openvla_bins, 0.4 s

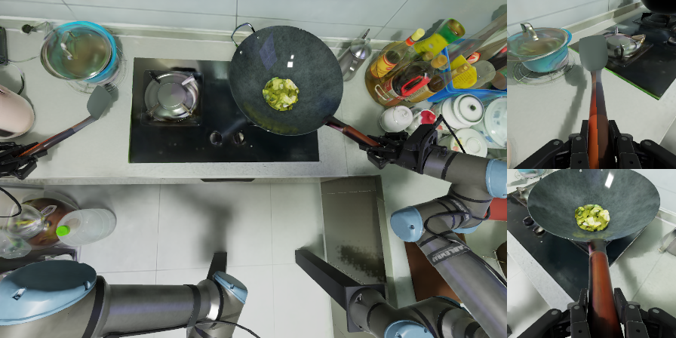R 363 -84 688, -55 -37 75, 71 -68 18, 37. L -677 -61 676, 44 -49 75, 73 68 2, 29. Camera 848, 10 -14 -98

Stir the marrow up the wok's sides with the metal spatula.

128 128 128 128 128 128 1 151 118 79 125 86 140 0
